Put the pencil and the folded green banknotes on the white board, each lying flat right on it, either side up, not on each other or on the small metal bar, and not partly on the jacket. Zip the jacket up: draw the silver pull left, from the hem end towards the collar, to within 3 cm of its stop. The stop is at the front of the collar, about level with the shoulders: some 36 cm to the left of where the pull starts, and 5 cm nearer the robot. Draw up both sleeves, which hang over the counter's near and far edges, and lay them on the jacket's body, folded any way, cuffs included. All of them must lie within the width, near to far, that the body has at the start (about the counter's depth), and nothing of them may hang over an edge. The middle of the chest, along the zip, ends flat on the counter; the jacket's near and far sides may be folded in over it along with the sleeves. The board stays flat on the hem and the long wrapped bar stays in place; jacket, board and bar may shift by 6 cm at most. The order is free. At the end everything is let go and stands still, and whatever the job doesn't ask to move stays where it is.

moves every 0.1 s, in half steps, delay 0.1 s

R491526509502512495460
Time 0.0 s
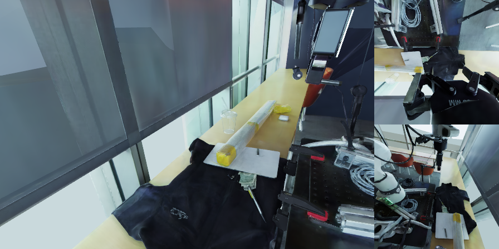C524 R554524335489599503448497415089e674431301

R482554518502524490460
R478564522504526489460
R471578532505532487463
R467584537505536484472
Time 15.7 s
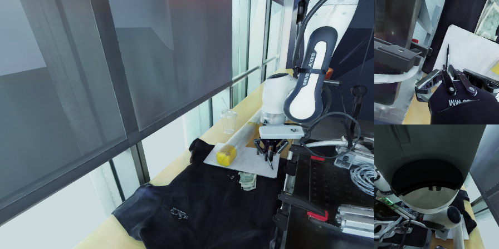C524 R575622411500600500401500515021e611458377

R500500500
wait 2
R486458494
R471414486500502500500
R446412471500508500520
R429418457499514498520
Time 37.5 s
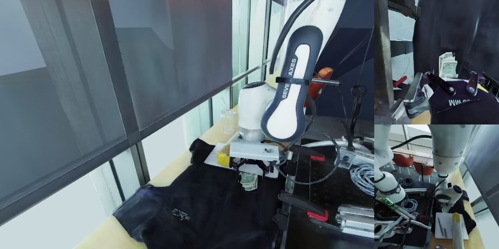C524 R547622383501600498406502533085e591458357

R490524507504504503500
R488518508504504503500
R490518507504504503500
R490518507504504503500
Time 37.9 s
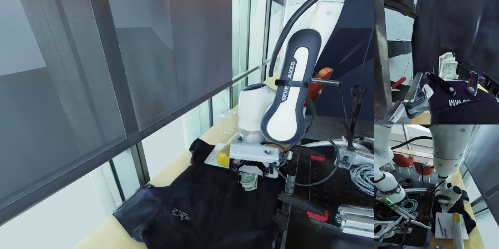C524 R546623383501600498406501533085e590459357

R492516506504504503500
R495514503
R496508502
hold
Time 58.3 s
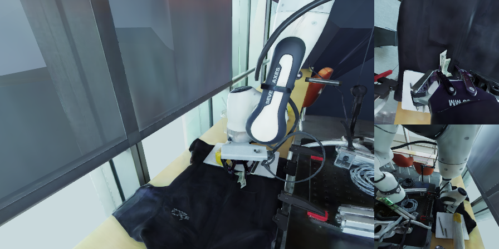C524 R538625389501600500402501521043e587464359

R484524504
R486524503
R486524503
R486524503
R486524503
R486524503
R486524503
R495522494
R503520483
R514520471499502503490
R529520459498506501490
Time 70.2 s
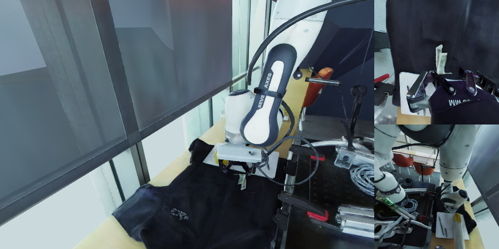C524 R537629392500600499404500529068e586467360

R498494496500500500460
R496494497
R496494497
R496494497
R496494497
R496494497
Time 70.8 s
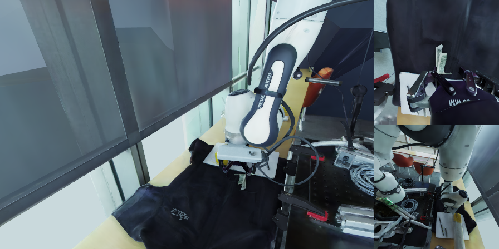C524 R537629392500600499404500529067e586467360

R496494497
R496494497
R496494497
R496494497
R496494497
R496494497
R496494497
R496494497
R501472493
R505450487
R522416500500502500490
R539382512500506500490
R562392530500512500490
R584414543499516498490
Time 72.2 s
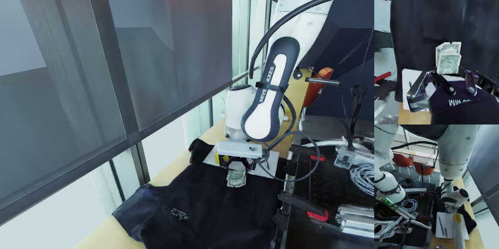C524 R537623394498600500405498530067e588463360

R599446547498518496490
R581468529496512496490
R577480529496514496490
R571484531496514497490
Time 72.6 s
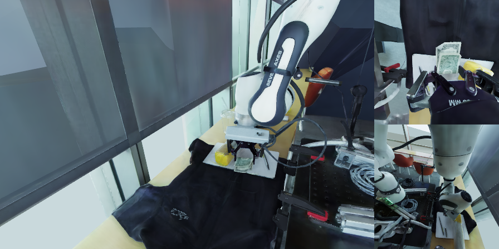C524 R548617402499600501408498538067e595457362

R573484535496516497490
R563482529497512499490
R552494523497510499490
R539502516497506499490
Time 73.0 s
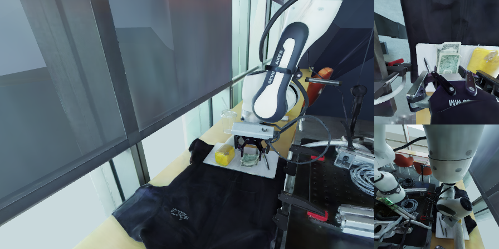C524 R556618409500600500411500545067e598457365

R529510510
R524516508500504500490
R520516508
R514512506
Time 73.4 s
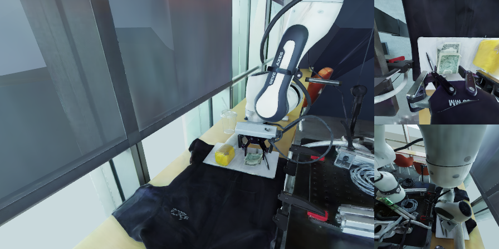C524 R560620412500600500412500547067e600458368

R510510506
R505510506
R504512504
R504514504
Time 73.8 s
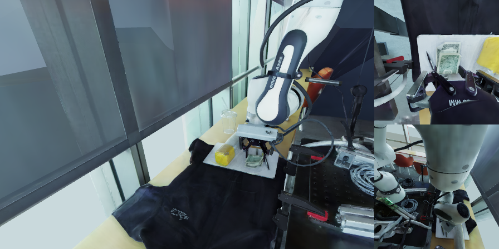C524 R561622412500600500412500548067e599460369

R504512503
R504506503
R502500504
R504500503
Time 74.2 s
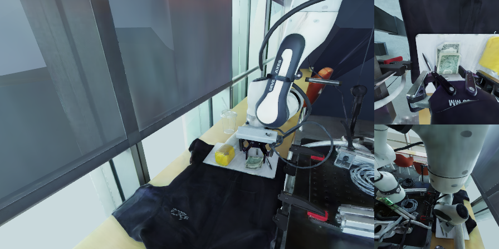C524 R561624412500600500412500548067e598462370

R504500503
hold
hold
hold
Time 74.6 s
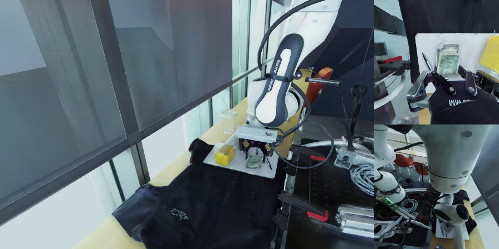C524 R561624413499600500412499548067e598462370

hold
hold
R502500499499500498514
R501500497499500498512
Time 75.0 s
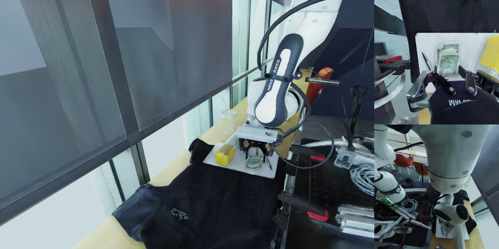C524 R562624413499600500412499548067e598462370

R501500497499500498512
R499498498499500498505
R497496499
R497494499
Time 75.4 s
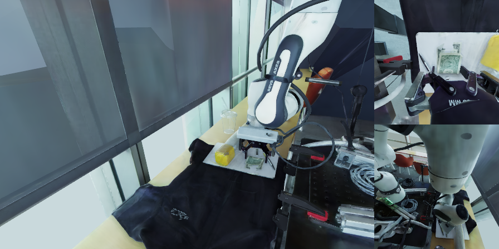C524 R562625413500600500412500548079e598462370

R499494498
R499496498
R502496499
R502496499
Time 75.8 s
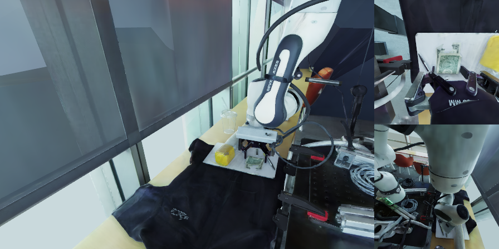C524 R562625413500600500412500547079e598462370

R502496499
R491452491501496502500
R483410484501490502500
R463378467502476504500
R451360446504464504500
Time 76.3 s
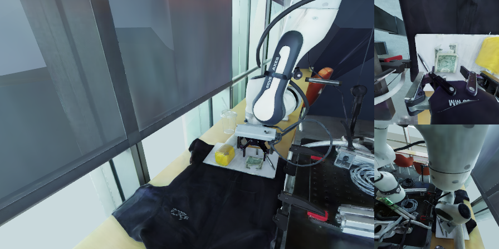C524 R559620413500600500411500546079e598459367

R440386438507458505500
R435418436511456504500
R447452448511462504500
R442482460511462504511
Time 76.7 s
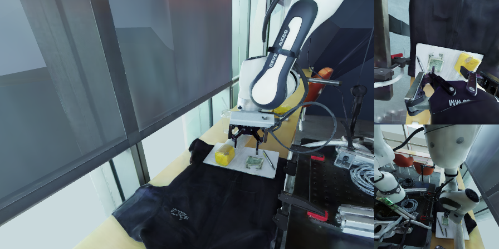C524 R548604406496600503404495529079e601449358

R437496473513462503511
R430502481515464504508
R417506485516464505500
R406512486518462505500
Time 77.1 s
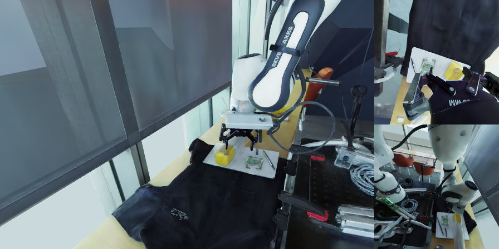C524 R538602400495600507401494512089e598448353

R407518488516462505500
R403522490517462507500
R402522491517462507500
R404522492517464507500
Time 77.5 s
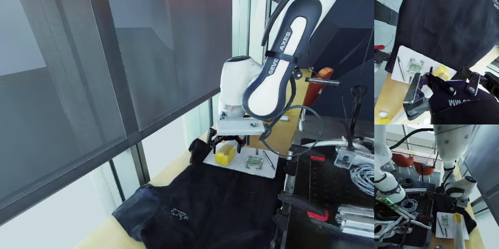C524 R525602396491599512400492495089e593451349

R402522491516462505500
R398522488516462505500
R401520489516462505500
R399522490517462507500
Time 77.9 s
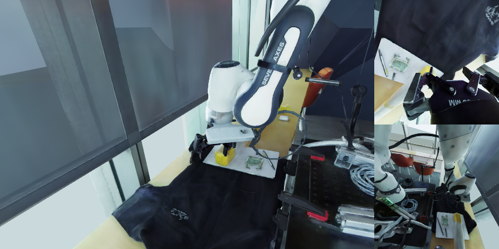C524 R512603393487598517403491478089e587456346

R398522488517460507500
R401522489517462507500
R400524487517462507500
R397524486517460507500
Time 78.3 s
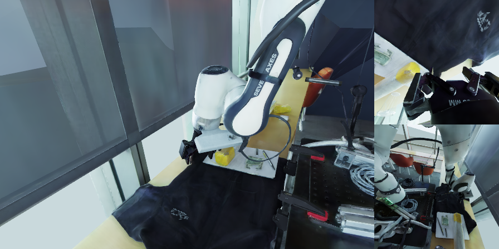C524 R498603389482596521408491461089e582461343

R400524487517462507500
R397524486517460507500
R394524485517460507500
R397524486517462507500
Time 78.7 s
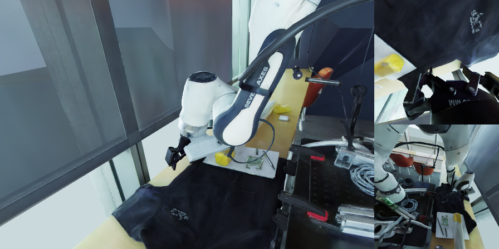C524 R485604386476594524416492446089e577467340

R396524485517462507500
R396524485516462505500
R402524486514462506500
R427524492512472505500
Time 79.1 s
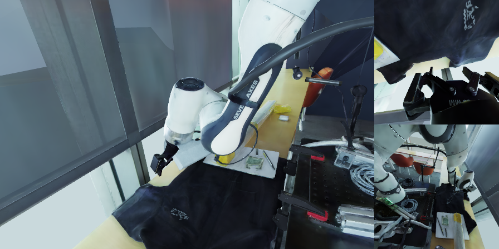C524 R471605382470592526427495432089e573473339

R437526494509476504500
R445524492508478503500
R448522490508478503500
R454520489505480502500
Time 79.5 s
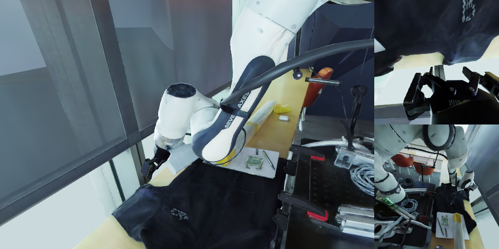C524 R463605381466590527435497424089e571479338

R462520490505484502500
R467520492503486501500
R472520494503486501500
R475520495503488501500
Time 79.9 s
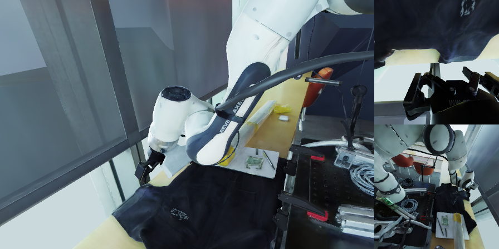C524 R457606380463589527439499421089e570483338

R475520495503488501500
R479520497503490501500
R483518497501490502500
R490518498500492500500
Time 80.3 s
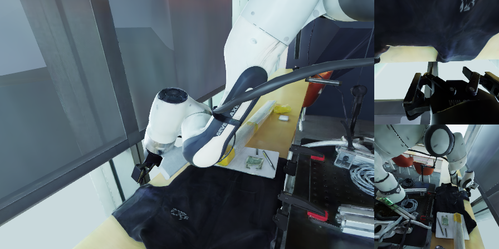C524 R455606379462589527442500418089e569485338

R493518499500494500500
R496518500
R497516499
R498516501
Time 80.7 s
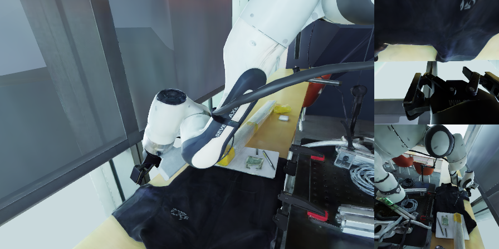C524 R454607379462588527444501417089e569486338

R499510503
R497504504
hold
R498498496
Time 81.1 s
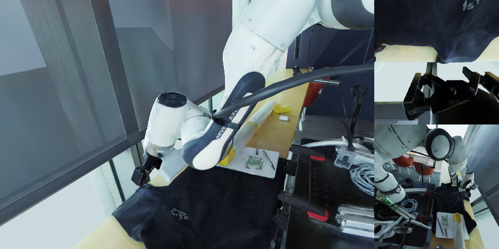C524 R454608379462589526444500417089e569488340

R500498496
R500498496
hold
hold
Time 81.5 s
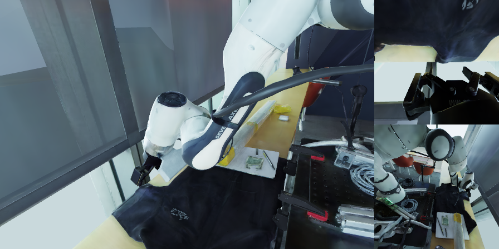C524 R453608379462589526445500417089e569488340

hold
R491526509
R481550516
R480554519
R476564523
R473562522
R471556523
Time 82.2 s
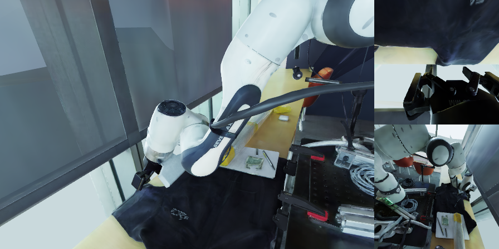C524 R452615381461588526445501416089e568495341

R474548520
R477542516
R481536512
R484530508
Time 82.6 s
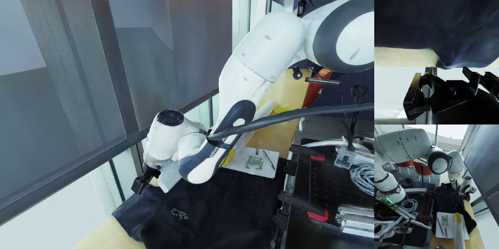C524 R449622383461588526446501416089e567504343

R489522505
R491520504
R493520504
R493522504
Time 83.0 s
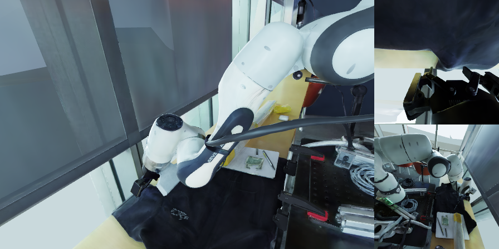C524 R448624384460588526446501416089e568509343

R495526503
R496520502
R496516502
R496510502
